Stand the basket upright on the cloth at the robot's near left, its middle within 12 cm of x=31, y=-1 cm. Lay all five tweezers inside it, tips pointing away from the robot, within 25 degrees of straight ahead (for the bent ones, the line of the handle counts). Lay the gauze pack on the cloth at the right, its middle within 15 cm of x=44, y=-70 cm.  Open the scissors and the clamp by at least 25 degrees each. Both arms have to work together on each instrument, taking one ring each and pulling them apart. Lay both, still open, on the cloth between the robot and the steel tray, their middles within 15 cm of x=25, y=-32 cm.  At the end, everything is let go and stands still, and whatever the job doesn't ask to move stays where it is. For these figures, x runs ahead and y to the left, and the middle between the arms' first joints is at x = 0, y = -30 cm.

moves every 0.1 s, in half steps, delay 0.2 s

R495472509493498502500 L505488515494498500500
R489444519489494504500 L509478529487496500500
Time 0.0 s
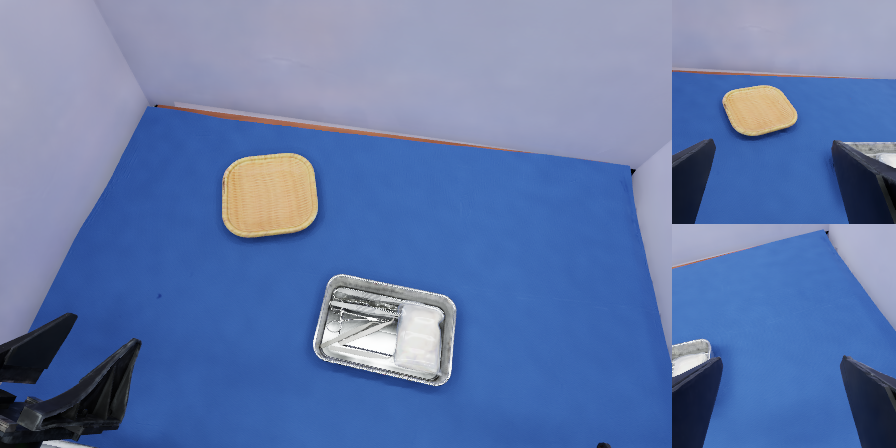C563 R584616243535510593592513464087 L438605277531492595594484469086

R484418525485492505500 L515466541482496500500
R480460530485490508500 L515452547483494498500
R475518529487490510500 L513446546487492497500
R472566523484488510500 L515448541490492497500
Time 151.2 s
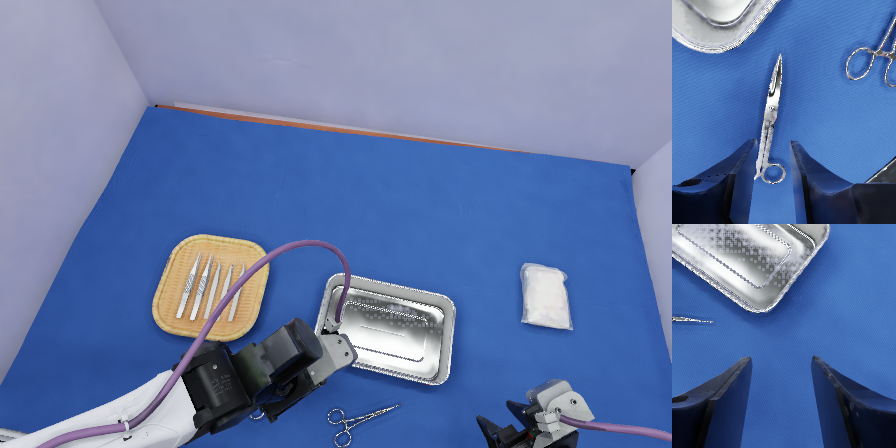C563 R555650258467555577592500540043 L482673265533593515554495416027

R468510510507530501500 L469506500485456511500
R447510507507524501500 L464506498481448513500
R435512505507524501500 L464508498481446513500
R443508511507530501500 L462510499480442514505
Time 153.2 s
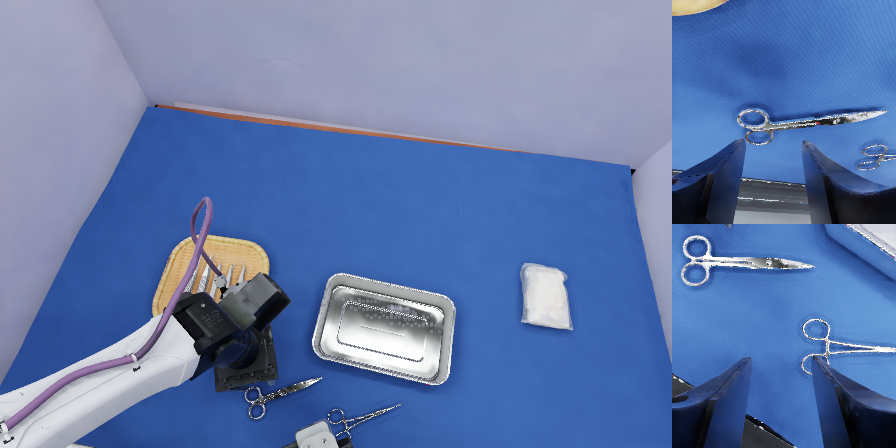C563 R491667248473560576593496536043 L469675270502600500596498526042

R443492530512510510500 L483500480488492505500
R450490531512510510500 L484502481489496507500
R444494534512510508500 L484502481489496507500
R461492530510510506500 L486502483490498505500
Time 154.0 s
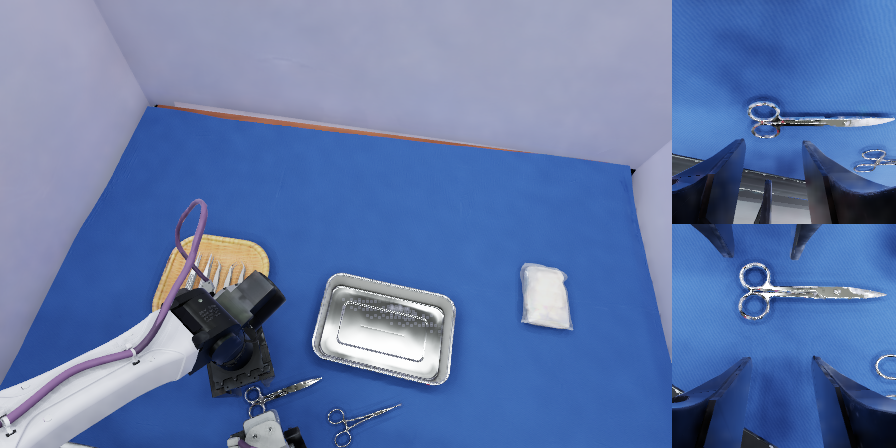C563 R476672251472558576593499536043 L467675268500600496595501532042

R479488527510508503500
R481488528510508503500
R481488528511508502500
R484490528511508502500
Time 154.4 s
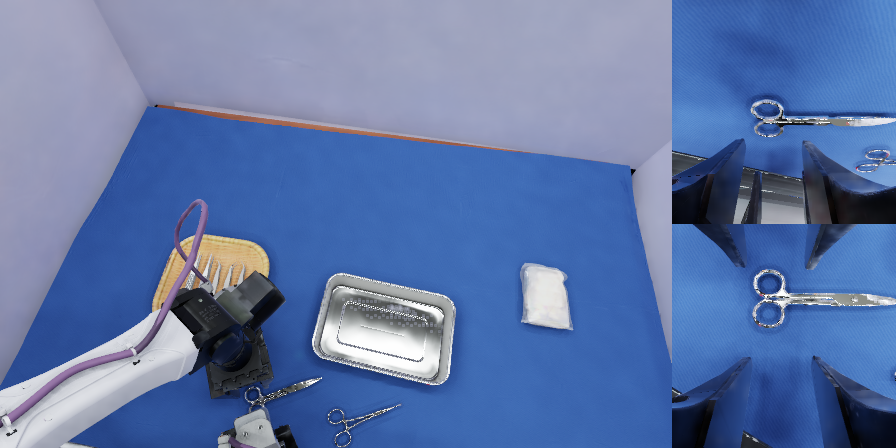C563 R473673252471558576593500536043 L467675268500600495595502533042

R489488525510508501500
R495484525510508501500
R498482524510508501500
R500482524510508501500
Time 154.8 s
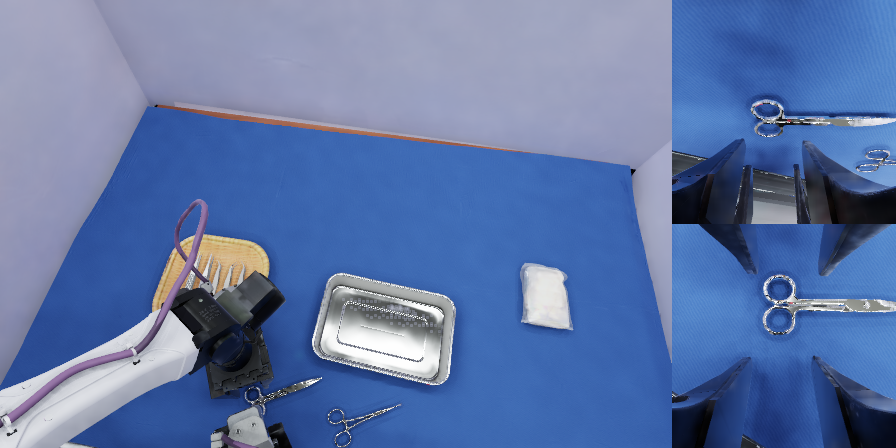C563 R470674252471558576593500535043 L467675268500600495595502533042

R502484523510508501500
R502484523510508501500
R502486520510508501500
R503490515508506499500
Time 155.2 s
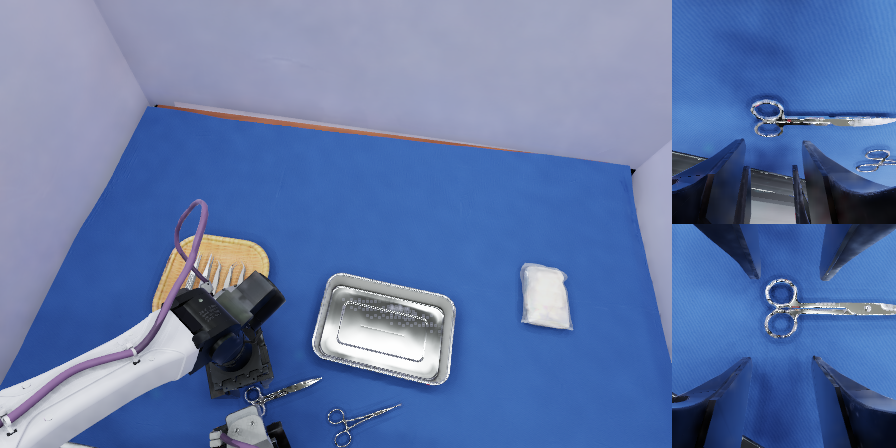C563 R470673253471557577594501534043 L467675268500600495595502533042

R502494510506502500500
R502498504
hold
hold
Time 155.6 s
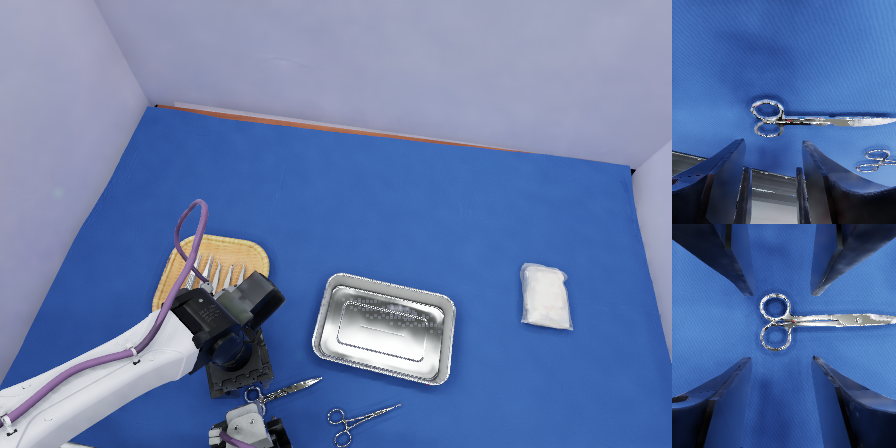C563 R470672255473554580595499532043 L467675268500600495595502533042

R503504497
R503504497
R503504497
R503504497
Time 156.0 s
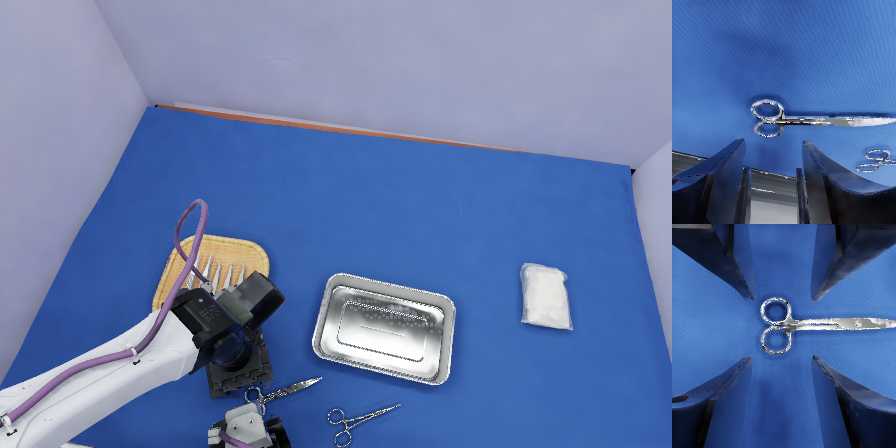C563 R470672256473553580595500532043 L466675268499600495595502533042

R503504497
R503504497
R503504497
R503504497
R503504497
R503504497
R503504497
R503502497
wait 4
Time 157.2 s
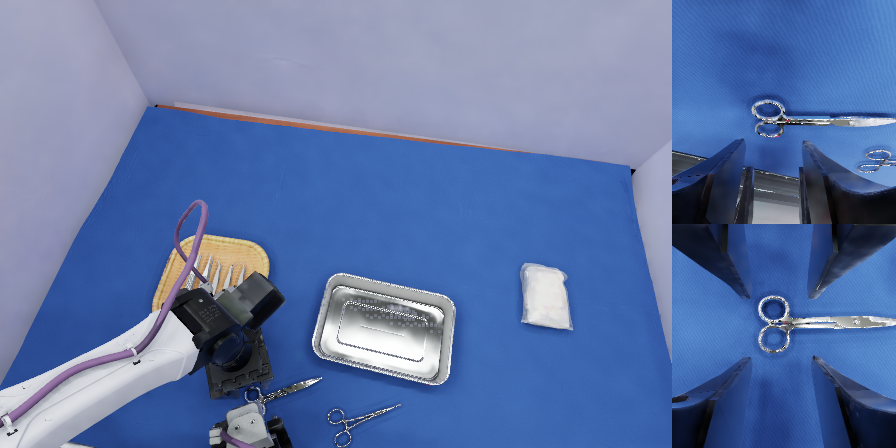C563 R471672256473554580595499532043 L466675268499600495595502533042

R490506512 L497516500
R483514523 L494528500
R481514526 L494532500498498499500
R477518527 L498526506
R469510524500496503500 L504520511
R466500518500496506500 L507512511504500495500
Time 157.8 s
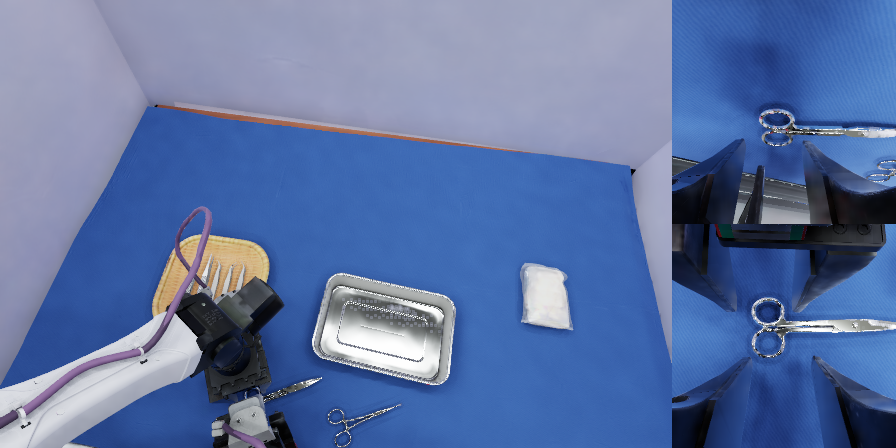C563 R471676258475555580595497532043 L465679267498600493594504533042

R467500514502498507500 L506512508
R472502511502498507500 L505512507
R475506508502498507500 L503516505
R478508507502498507500 L503518505
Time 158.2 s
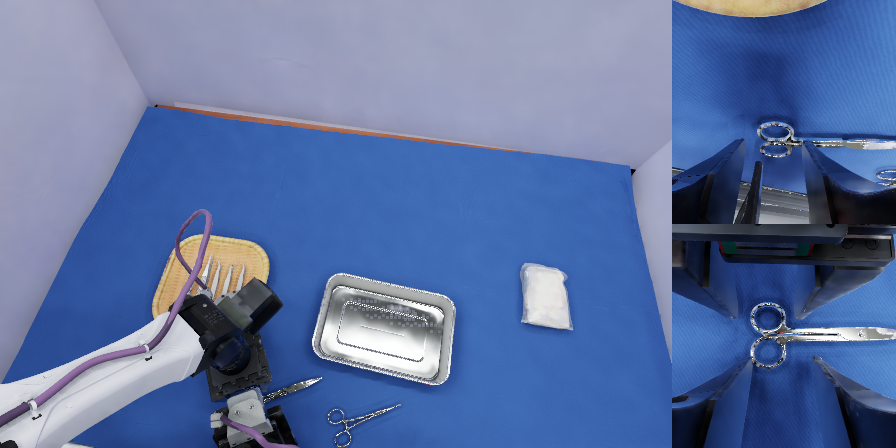C563 R470678259474555579594497533043 L465682267499600494594503534042

R481510507 L503518505
R485514505 L505516507
R488512505 L505510507
R490510505 L503506505
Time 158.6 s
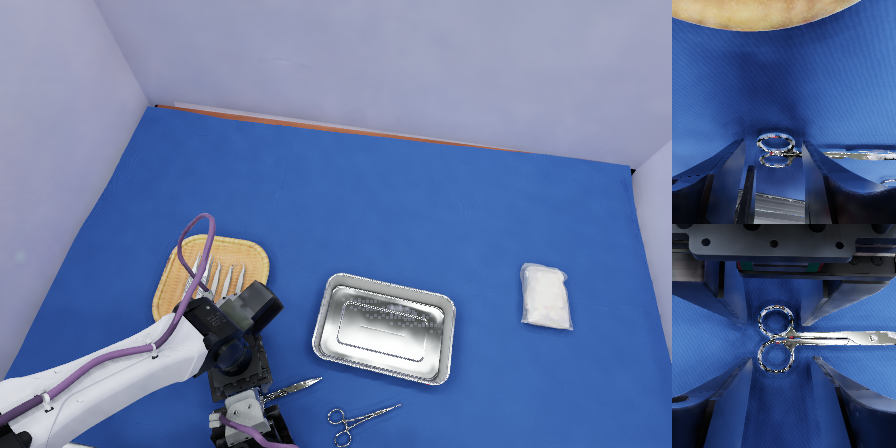C563 R468679260473554579594499533043 L465684267499600494594503534042

R493506505 L503504505
R495506503 L503504505
R495506503 L503504505
R495506503 L503504505
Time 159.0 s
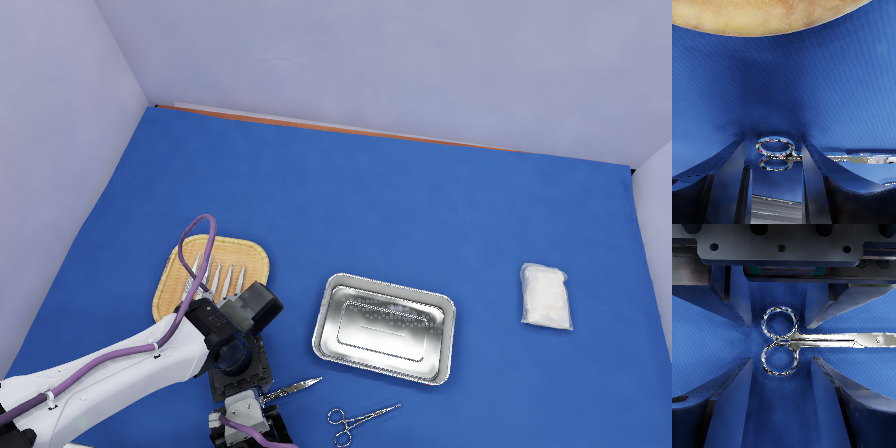C563 R468679260472554579594499533043 L465684267499600493594503534042

R497506503 L503504505
R497506503 L503504505
R499506502 L503504505
R500506500 L503504505
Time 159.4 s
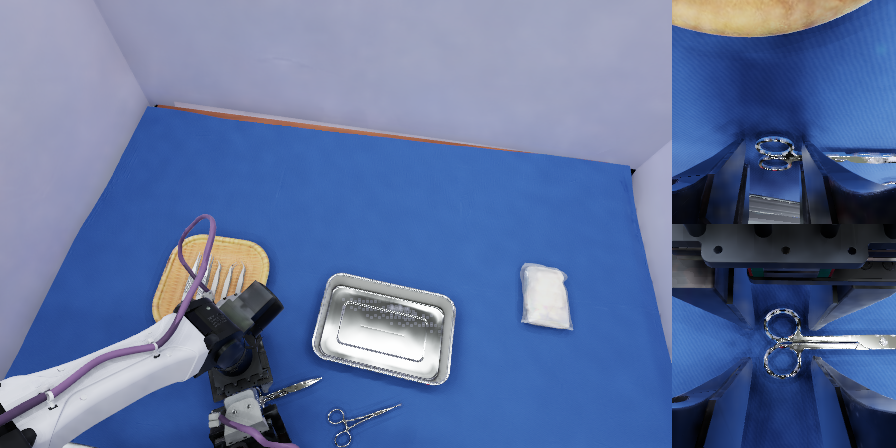C563 R467679260472554580594500533043 L465684267499600493594503534042

R501504498 L503504505
R503506500 L502504504
R503504500 L502504504
R503504500 L502504504
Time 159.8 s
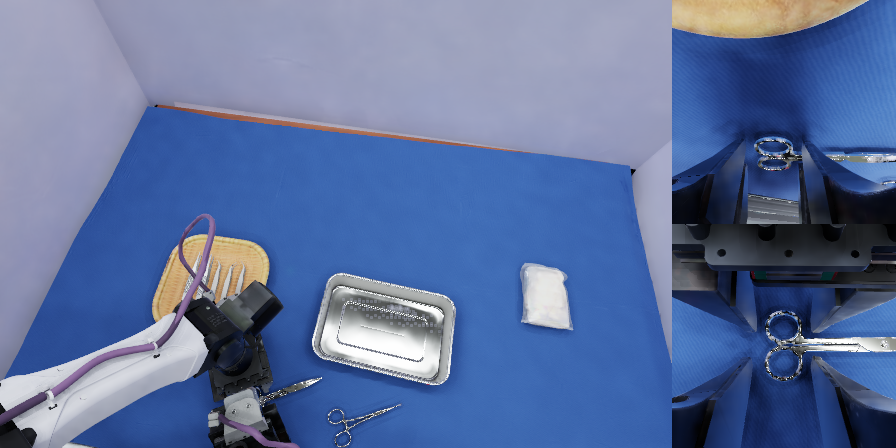C563 R467679260471553580594500534043 L465684267500600493594502534042

R503504500 L502502504
R503504500 L502500504
R504504498498502496494 L502500504503500500494
R504504498498502496494 L502500504503500500494
R504504498497500497488 L500500503503500500488
R507504498498500499488 L496500502502500501488
R508504497500500497488 L493500502502500504488
R508504497500500497488 L494500500502500504488
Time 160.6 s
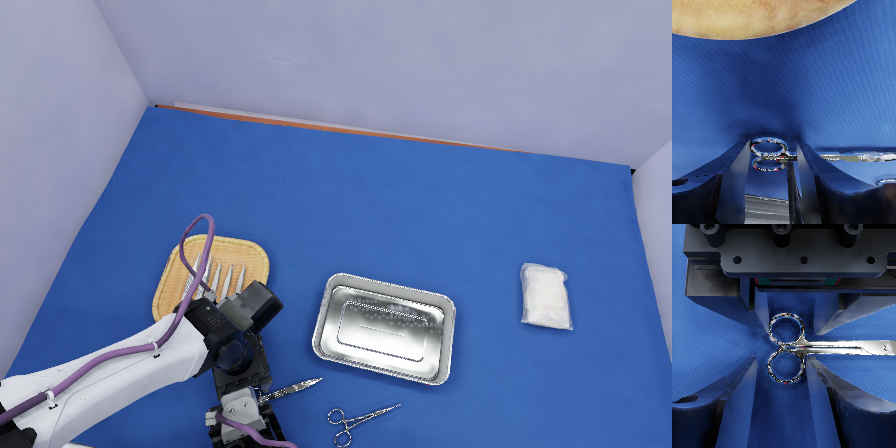C563 R466679260472554580594500533031 L466684268502600494594500533029

R507504498498500499488 L494500500502500504488
R507504498498500499494 L494500500502500504494
R507504498498500499494 L493500502502498504494
R508504494498496499494 L493500505502504504494
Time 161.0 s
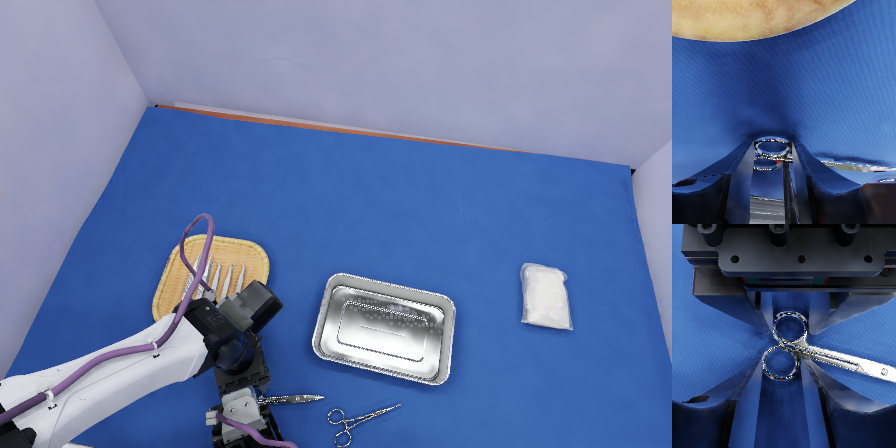C563 R466679261472554580594500533028 L466684268502600494594500533028

R509504492498492499504 L493500508502508504504
R513504488498484499500 L494500513502516504500
R514504483500476497500 L494500519502526504500
R517504480498470496500 L496500523502534504500
